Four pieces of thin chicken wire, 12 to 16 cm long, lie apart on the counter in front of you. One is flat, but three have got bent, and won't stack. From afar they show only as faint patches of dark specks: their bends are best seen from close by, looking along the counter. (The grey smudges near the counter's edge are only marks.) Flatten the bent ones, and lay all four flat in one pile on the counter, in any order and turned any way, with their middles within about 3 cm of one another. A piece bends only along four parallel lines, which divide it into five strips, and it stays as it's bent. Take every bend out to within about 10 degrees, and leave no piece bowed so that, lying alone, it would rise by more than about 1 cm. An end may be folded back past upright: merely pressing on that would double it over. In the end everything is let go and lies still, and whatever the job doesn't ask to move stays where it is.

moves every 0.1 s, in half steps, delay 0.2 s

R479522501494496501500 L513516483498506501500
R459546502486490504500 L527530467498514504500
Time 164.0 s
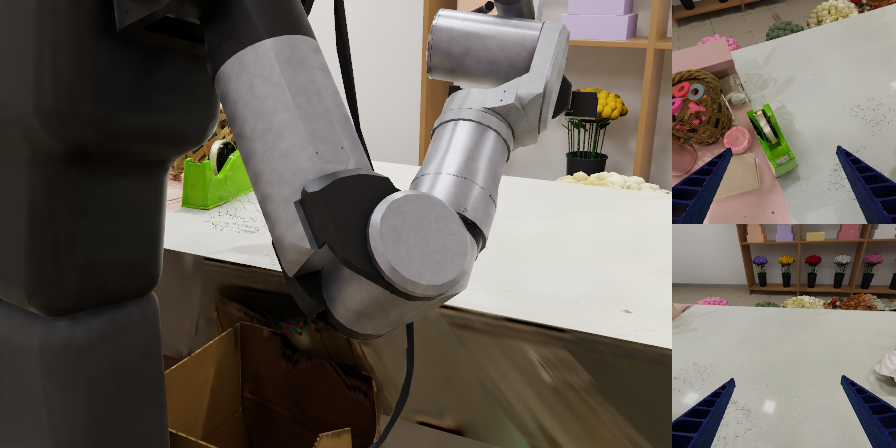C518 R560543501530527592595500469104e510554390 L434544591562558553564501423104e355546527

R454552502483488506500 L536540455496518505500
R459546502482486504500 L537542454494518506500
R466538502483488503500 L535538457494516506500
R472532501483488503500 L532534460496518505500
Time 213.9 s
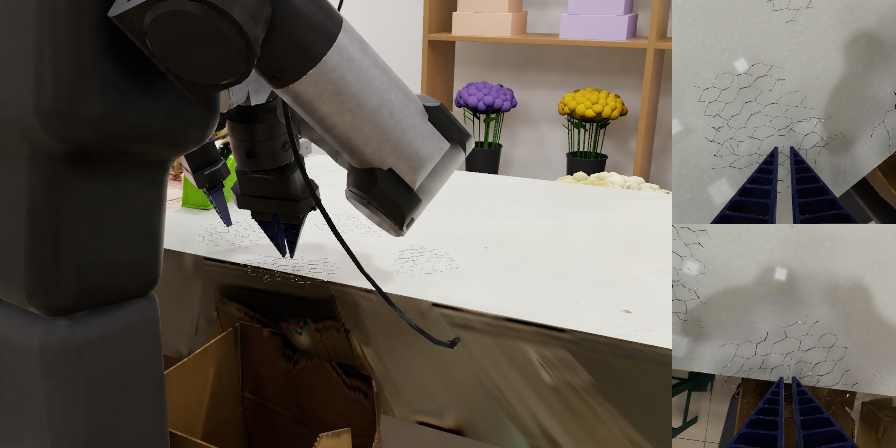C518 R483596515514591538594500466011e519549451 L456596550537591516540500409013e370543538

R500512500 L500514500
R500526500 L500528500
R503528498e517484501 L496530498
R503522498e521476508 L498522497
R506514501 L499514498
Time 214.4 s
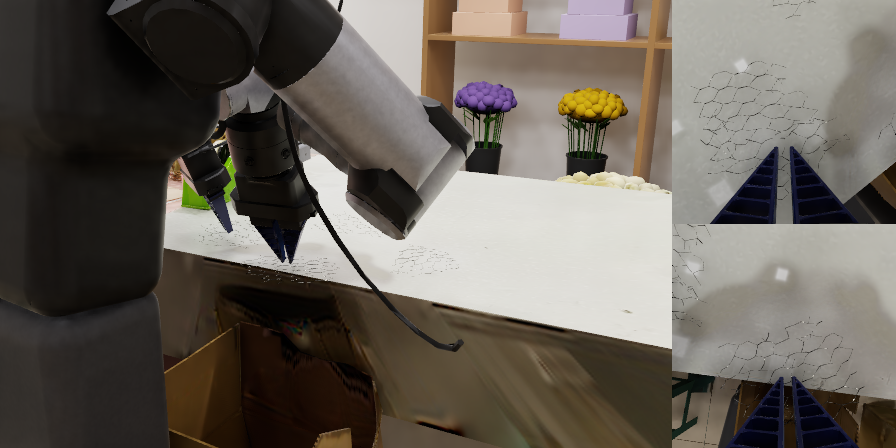C518 R483599515513591539594501467011e520549450 L456599551537591517540500409013e369544537

R502512499 L499512498
R502508496 L499508498
R503508493e515476512 L496508498
R503508493497500499489e515476512 L495508496497500502487
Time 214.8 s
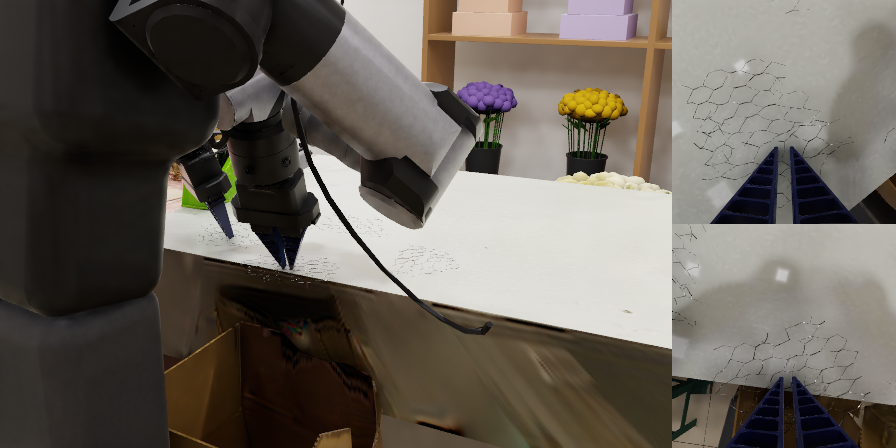C518 R483601516513591540594501467011e522546451 L457601551538591517540500408013e369545536

R503508493496500498489 L495508496497500502487
R499508494 L494508499
R499508494 L493508497
R499508494 L493508497
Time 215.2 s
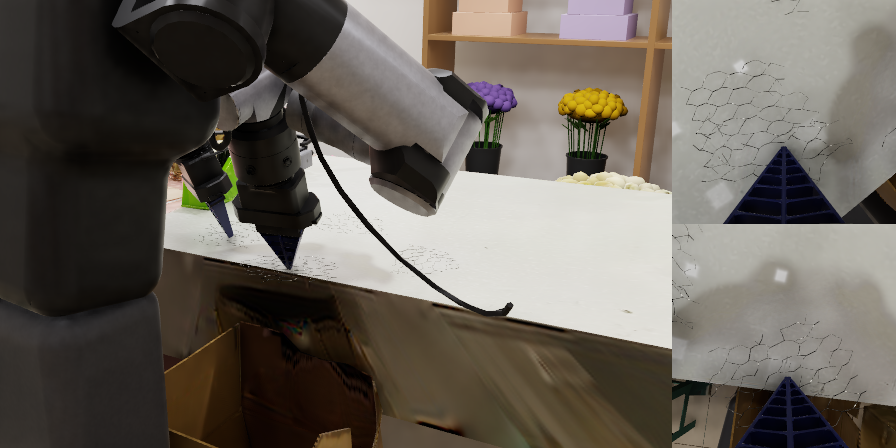C518 R483601516514591540594500466001e524543452 L457601551538591517540500408000e369545536

R499508494 L493508497
R499508494 L493508497
R499508494 L493508497
R499500494 L493500497
R499492494e514470515 L493492497
R498478497e518460522 L496478498
R504466502 L500466500
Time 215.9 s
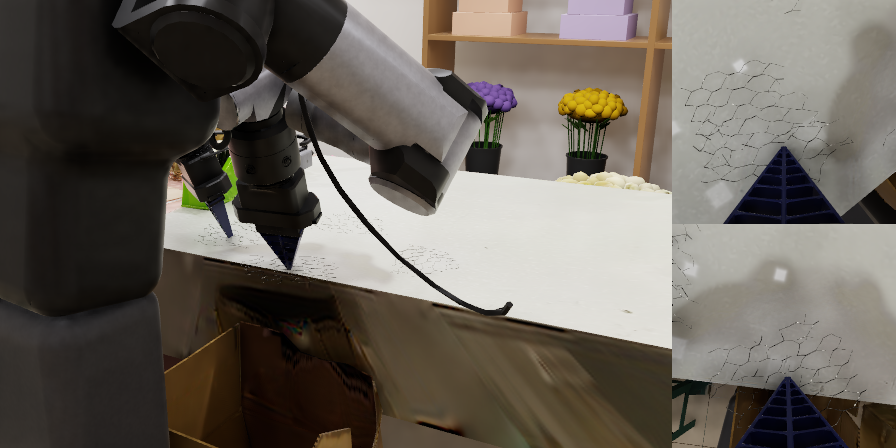C518 R483601515514591539594500466000e524542453 L457601550538591516540499408000e369544536

R501458502 L501456502
R501452502 L501452502
R501470502e514462515 L503470501
R501490502e512470509 L501490502
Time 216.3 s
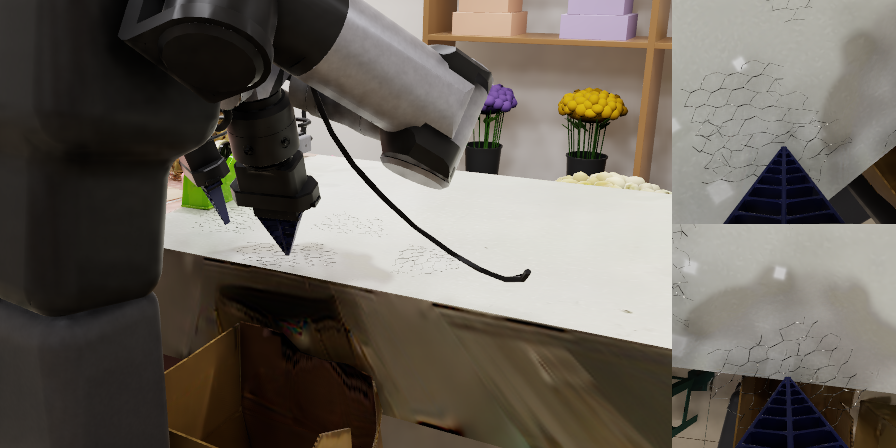C518 R483594515514592538594500466000e527536457 L456594550537592515540499409000e370542538

R504500500
hold
hold
hold
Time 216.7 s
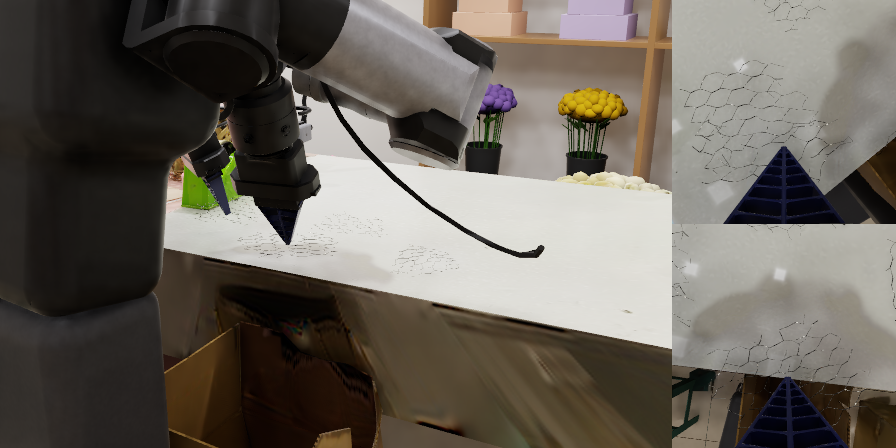C518 R483591515514591538594500466000e528532459 L456591550537591516540499408000e370541539

R511500526
R521502553
R529500567
R526502566e497472523
R527502563e496472524
R530502564
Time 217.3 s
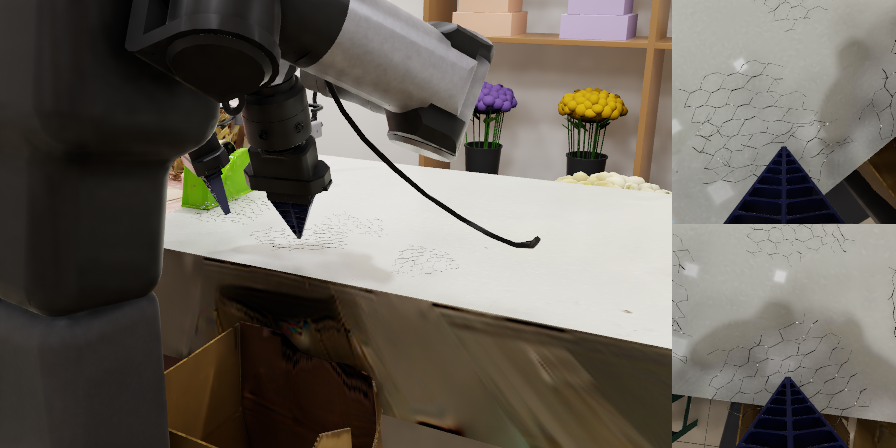C518 R487592525514591538594500467000e528530461 L456591550537591516540499408000e370541539

R526502566
R526502566
R528502565
R528502565
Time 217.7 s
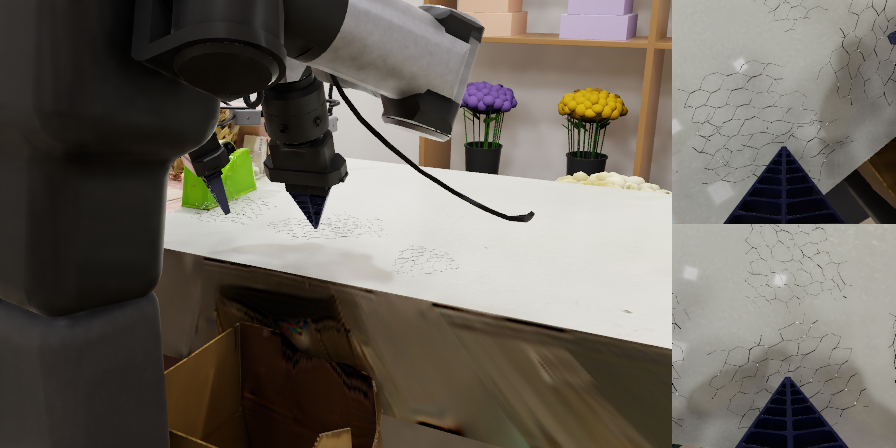C518 R493592539514591538594500467000e525526466 L456591550537591516540499408000e370541539

R527502568
R529502567
R529502567
R527502563
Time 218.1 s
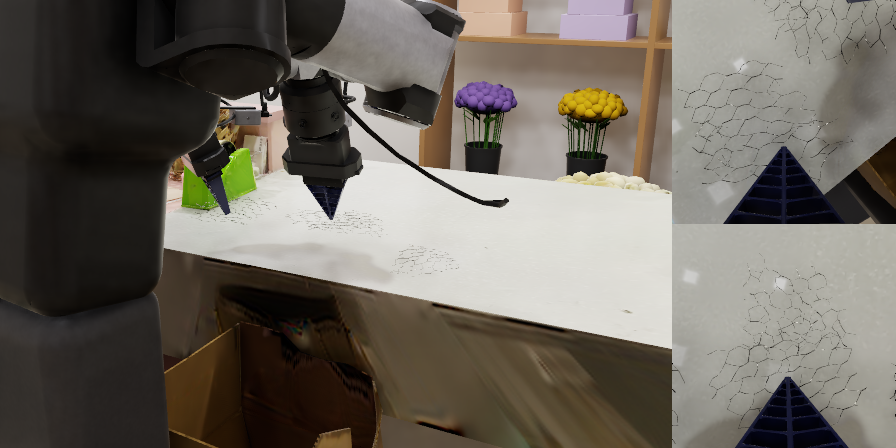C518 R499593553514591538594500467000e520524472 L456591550537591516540499408000e370541539

R526508561
R527514559
R517510536
R508518514
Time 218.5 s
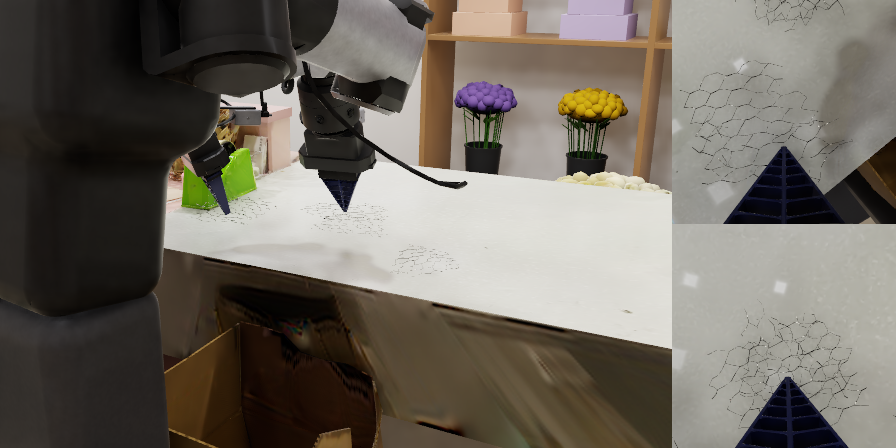C518 R504594566514591539595500468000e511521479 L456591550537591516540499408000e370541539

R501532506
R500530500
R502522496
R499512498500498500514
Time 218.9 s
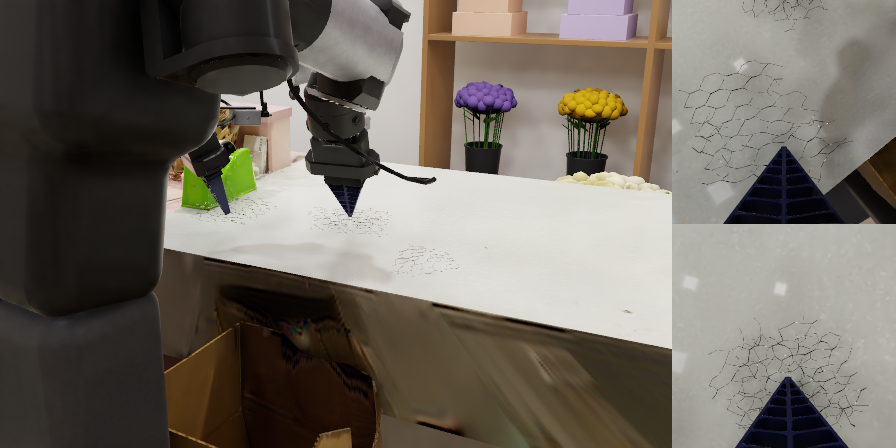C518 R506598570514591539594500466000e505521482 L456591550537591516540499408000e370541539

R496506498498498501511
R497502499500500500507
hold
R500494500
